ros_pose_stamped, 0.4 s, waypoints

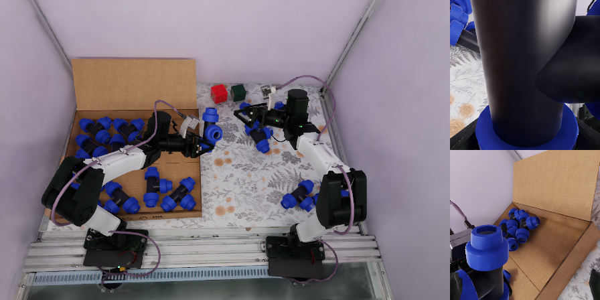R 385 -90 269, 35 90 -24, 67 -43 -60, 92. L 296 22 189, 22 -92 -31, -68 -37 63, 55. Camera -182 3 989, 50 -5 -87, 3 -100 7
right_pose: {position: {x: 0.3847, y: -0.0905, z: 0.2692}, orientation: {x: -0.762, y: -0.205, z: -0.365, w: 0.494}}
right_gripper: {position: 0.0924}
left_pose: {position: {x: 0.2956, y: 0.0221, z: 0.1891}, orientation: {x: 0.772, y: -0.245, z: 0.302, w: 0.503}}
left_gripper: {position: 0.0549}

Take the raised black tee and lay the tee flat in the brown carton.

right_pose: {position: {x: 0.4225, y: -0.1152, z: 0.2052}, orientation: {x: -0.870, y: -0.155, z: -0.294, w: 0.365}}
right_gripper: {position: 0.0930}
left_pose: {position: {x: 0.3103, y: 0.0475, z: 0.1606}, orientation: {x: 0.871, y: -0.212, z: 0.239, w: 0.373}}
left_gripper: {position: 0.0397}
